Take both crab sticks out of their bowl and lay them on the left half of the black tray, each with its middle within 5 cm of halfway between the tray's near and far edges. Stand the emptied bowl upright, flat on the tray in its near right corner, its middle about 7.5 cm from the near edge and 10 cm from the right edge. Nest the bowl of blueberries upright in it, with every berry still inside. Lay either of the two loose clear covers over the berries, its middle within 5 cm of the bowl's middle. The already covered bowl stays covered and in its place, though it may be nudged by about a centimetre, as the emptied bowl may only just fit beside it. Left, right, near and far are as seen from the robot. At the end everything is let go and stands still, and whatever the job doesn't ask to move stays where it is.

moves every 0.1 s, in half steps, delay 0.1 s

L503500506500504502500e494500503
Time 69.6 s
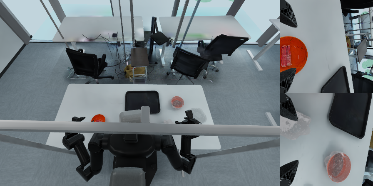C559 R599794351479582553594502535093e582770254 L378796356531559574593498463092e410773247

L514500521502514504500e479498510
L528500542505528508500e458496520
L543502559505540512500e436494530
L558506565505550516500e421488541
L570514564506560518500e410480550
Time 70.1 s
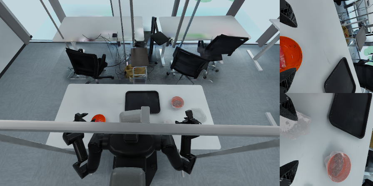C559 R599794351479582553594502535093e582770254 L384796365542560568582506443092e401772251

L573526554502566520500e403470559
L572538538498570524500e399458567
L564548519496572526500e402448573
L546558498492572527500e408438574
L522564478488568529500e416430575
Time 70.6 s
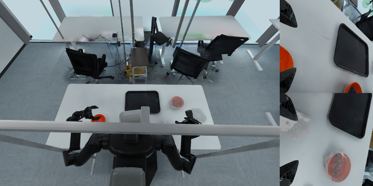C559 R599794351479582553594502535093e582770254 L401804375561570536532519407092e378762266

L497564464486562529500e428424572
L474558452484558529500e440424567
L453548448482550528500e451426562
L442536451484542525500e462430553
L440526455486532521500e474440542
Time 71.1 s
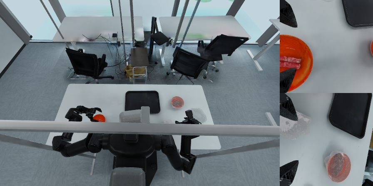C559 R599794351479582553594502535093e582770254 L397817365551586497478509403092e362745282

L449516464487522517500e482454530
L468508479493512511500e490472519
L487502493498506504500e497488508
L496502496
hold
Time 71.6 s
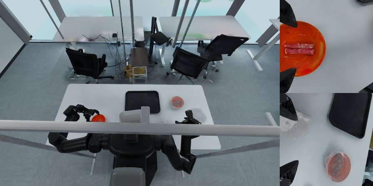C559 R599794351479582553594502535093e582770254 L389820359540590484464500407092e358736288

hold
hold
L502510498500500500460
L506520496500500500460
L508522495498500500464
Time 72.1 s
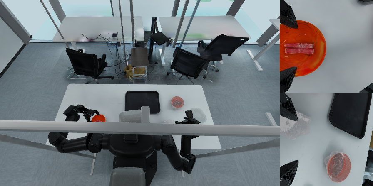C559 R599794351479582553594502535093e582770254 L389822358540590484464500407072e358737288

L506522496500500500479
L504520500500500500494
L504518498
L504516498
L504516498
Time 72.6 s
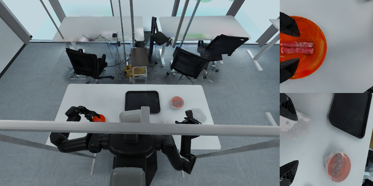C559 R599794351479582553594502535093e582770254 L390826357540590484463499407052e359739289

L504514498
L504512500
L502510500
L502510500
L502510500
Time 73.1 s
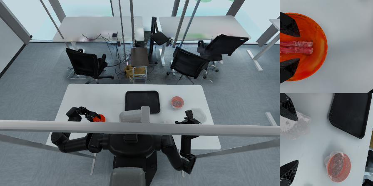C559 R599794351479582553594502535093e582770254 L390830357540590484463499407052e360741289

L502506500
L502506502
L500506502
L502508500
L502508502
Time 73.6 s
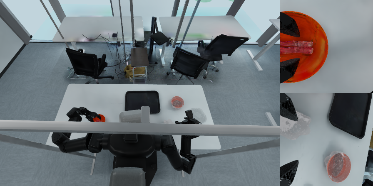C559 R599794351479582553594502535093e582770254 L390831357540590484463499407052e360742289

L502508502
L500506502
L500508500
L500508500
L502508500
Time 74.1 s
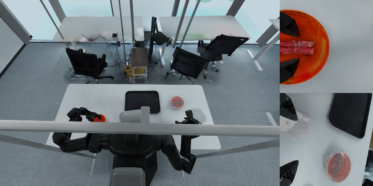C559 R599794351479582553594502535093e582770254 L390833357540590484463499407052e361743289

L502506502
hold
hold
hold
hold
L500500500500500500466
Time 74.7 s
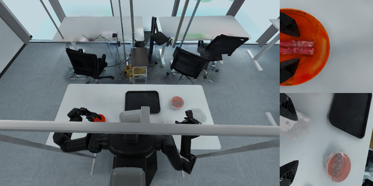C559 R599794351479582553594502535093e582770254 L390834357540590484463499407052e361744290

L500500500500500500466
L500500500500500500473
L500500500500500500489
L500500500500500500492
L500500500500500500492
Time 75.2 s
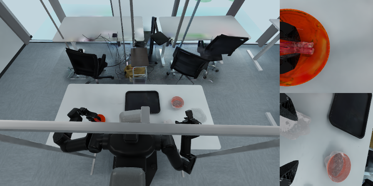C559 R599794351479582553594502535093e582770254 L390834357540590484463499407025e361743289

L500500500500500500493
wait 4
L498494500e498496496
L496476500500498498490e495490490
L492450503502496498490e490478483
L490432505e486468479
L494420503500498502504e484462481
L500418500e487460483
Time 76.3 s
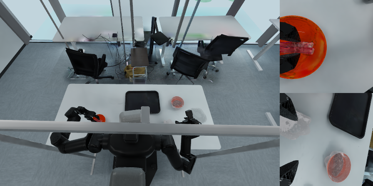C559 R599794351479582553594502535093e582770254 L389822357541590485466500406024e359739287

L504424500500504502500e487462487
L506440497500506502490e491470493
L506462497e494480495
L502484498500500500504e498490496
L500496498
